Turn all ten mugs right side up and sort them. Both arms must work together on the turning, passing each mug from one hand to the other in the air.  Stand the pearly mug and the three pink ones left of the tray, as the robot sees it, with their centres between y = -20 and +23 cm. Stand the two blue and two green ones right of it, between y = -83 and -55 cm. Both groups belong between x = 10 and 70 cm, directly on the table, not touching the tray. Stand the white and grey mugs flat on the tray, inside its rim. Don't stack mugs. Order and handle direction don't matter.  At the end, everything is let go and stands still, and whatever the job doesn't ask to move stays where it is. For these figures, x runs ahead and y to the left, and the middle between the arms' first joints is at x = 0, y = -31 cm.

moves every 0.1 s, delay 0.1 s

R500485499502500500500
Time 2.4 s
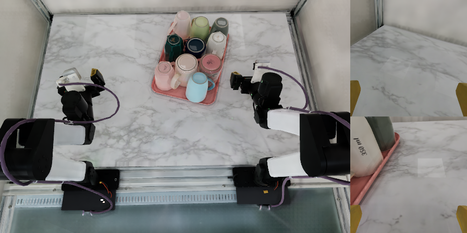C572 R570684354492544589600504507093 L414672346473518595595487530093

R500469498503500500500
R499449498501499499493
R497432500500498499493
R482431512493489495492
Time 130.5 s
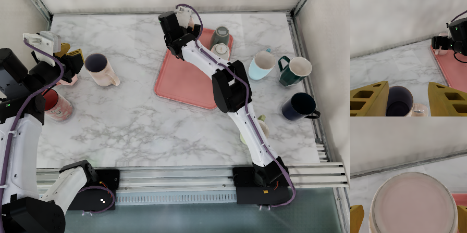C572 R511683413524543587597499474088 L429631343541528587591499458037

hold
R498500499
R499500498
R500501498
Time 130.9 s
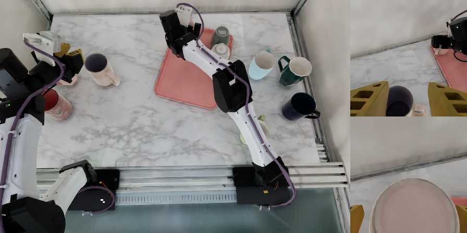C572 R510682414523543587597499475088 L429631343541528587591499458037

R500501498
R500501498
R500501498
hold
R500498499
R500497499
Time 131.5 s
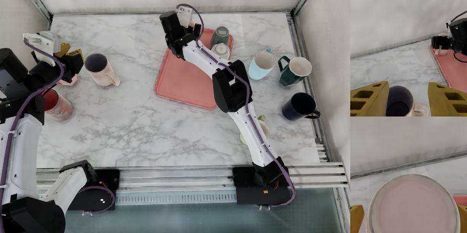C572 R511683414523543587597499475088 L429631343541528587591499458037

R500497500
R500496500
R500496500
R500496500
R501496500501501501460 L501499500
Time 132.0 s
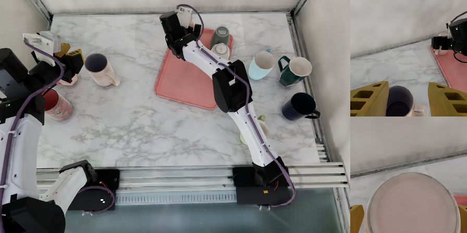C572 R511684414523544587597499475088 L429631343541528587591499458037

R500496500501501501460 L501498500501501500500
R501496500500501501460 L505497500502503500500
R501496500500501500460 L508497500503504500500
R501496500500501500460 L516495499504508500500
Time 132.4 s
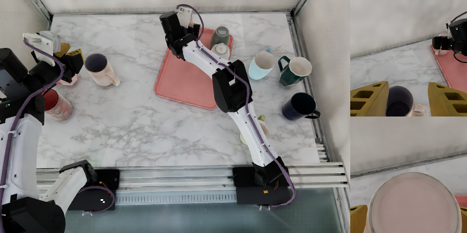C572 R511684414523544587597499475080 L429631343541528587591499458037

R500496500 L523492498506511499500
R501475498503501502490 L533490497508516499500
R503453497505501503490 L539488497510519499500
R503411486509499510490 L544488496511521499500
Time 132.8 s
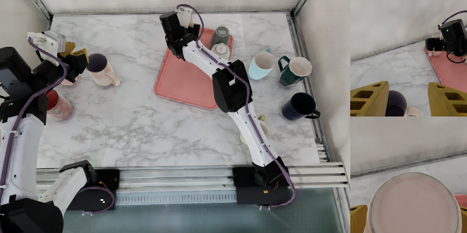C572 R511684413523544587597499475080 L434629343547525584587500451037

R504369476514497518490 L547488495512523498500
R499353463518492532490 L548489494513524498500
R494353455520488544490 L549490493512524498500
R490389446516485549490 L549491491512524498500
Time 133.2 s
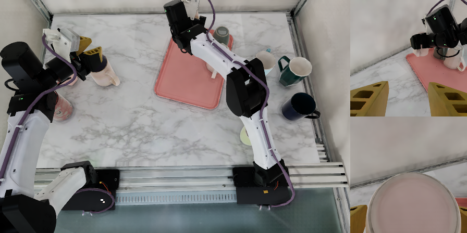C572 R514660404515545588597511478079 L447626343564518575576504435037

R484428445511482551490 L549491490512524498500
R481456445506479551490 L548490490512524498500
R479465444504478551490 L547490491512524498500
R479453443505478553490 L545488491512522498500
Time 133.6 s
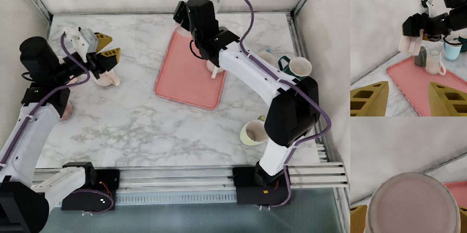C572 R514643383485543589586550490079 L462625341579512560560508420037

R482433444509480556490 L542484492513521498500
R485417444512481558490 L540484493512518498500
R486412444514481559490 L538486495511517498500
R486418444513481557490 L533491496509514498500
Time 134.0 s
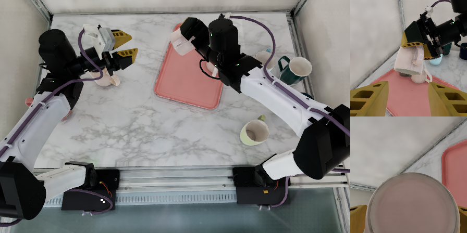C572 R513639364456536582557582494079 L475623341589507545544513411037

R487427444511481555490 L529494497507511499500
R487444454508484547490 L522496497506508499500
R486456462506486539490 L517496497505507499500
R487465476506490528490 L510496497504505499500
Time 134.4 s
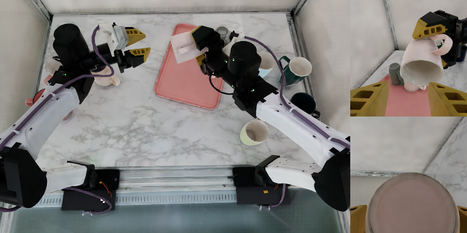C572 R513632350439515577518598495079 L483623341593505537536515408037

R487471483507492519490 L506497498504504499500
R490467488510493514490 L505497496504503499500
R492464491512494512490 L505497496504503499500
R493463492513495511490 L505498496503503499500
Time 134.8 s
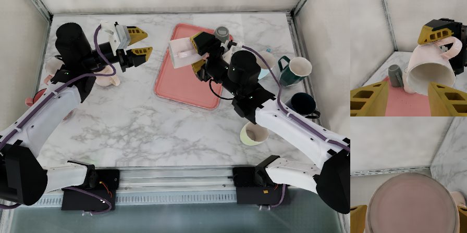C572 R511634346435512575506599489079 L484622341593505536535516408037

R494464492513495509490 L504499497503503499500
R494466492512495509490 L503500497502503500500
R494467492512495508490 L502501498
R495468493512496508490 L501501498
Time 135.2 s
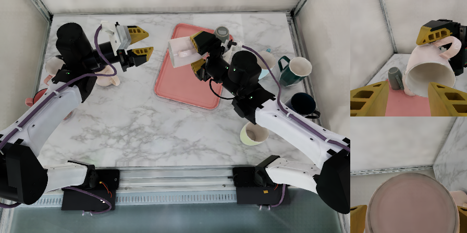C572 R511632346434510575503599490079 L485622341594503534533518407037

R496470494511497507490
R498474496509498506490
R500478498508499505490
R501485499505500503490
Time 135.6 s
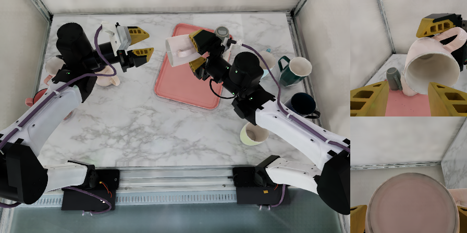C572 R510627345431502573499600496079 L485622340594503533532518407037

R501492501503500502490
R501498501
hold
R501503502
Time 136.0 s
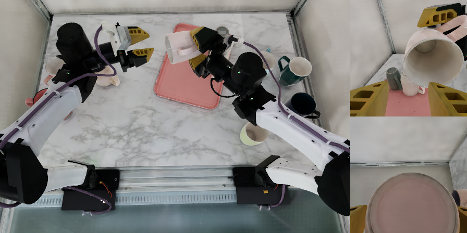C572 R510624344431497572496600501079 L485622340594503533532518407037

R501503502
R501503502
R500503501
R500503501
R500503501
R500503501
R499503501
R499503501 L511498507501499499500
R500503501 L523495513503498498500
R500503501 L536496518503498498500
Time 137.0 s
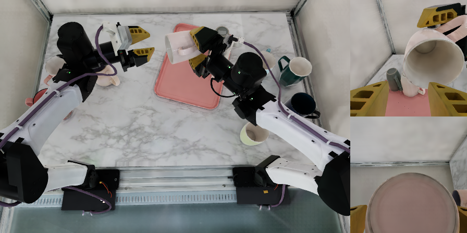C572 R510624344431497572496600501079 L487622341595503532531519407037

R500503501 L540497521503498497500
R500503501 L532498518502497497500
R500503501 L522501515501497498500
R499503501 L509498510501496498500
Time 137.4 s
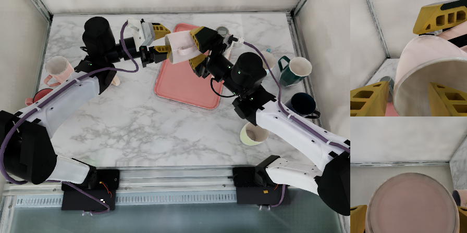C572 R510624344431497572496600501079 L500624344596503527526519405037

R499503500 L502494509501496497500
R499503500 L499492507502495497500
R500502501 L499493506501496497500
R500502501 L499494506501496498463
